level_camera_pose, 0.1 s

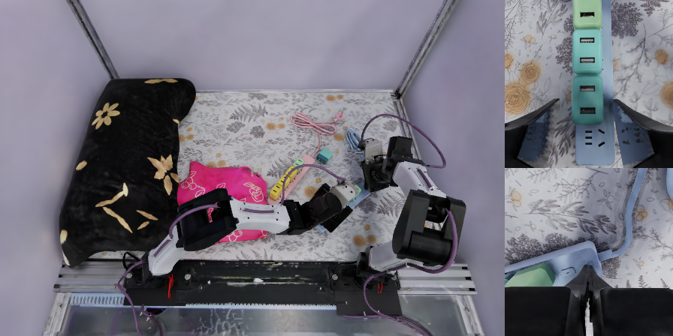R 362 907 466, -16 89 43, 94 1 34, 0. L 235 905 380, 66 55 51, 60 2 -80, 61. Camera 952, -2 86 51, 100 2 0
R590727367484589543594501534000 L559726345566555551560502420061

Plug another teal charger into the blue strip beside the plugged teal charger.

R586718371480588542591501541000 L557716343568553552560501420062
